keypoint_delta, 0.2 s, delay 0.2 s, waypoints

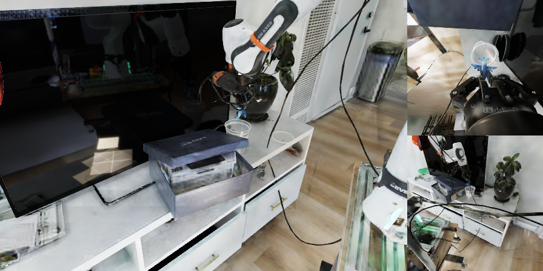R 176 468 1026, 21 96 19, -59 -4 81, 16. Camera 707, 1 52 86, 100 -3 0

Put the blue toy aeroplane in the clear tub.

R495512506504495513521498487
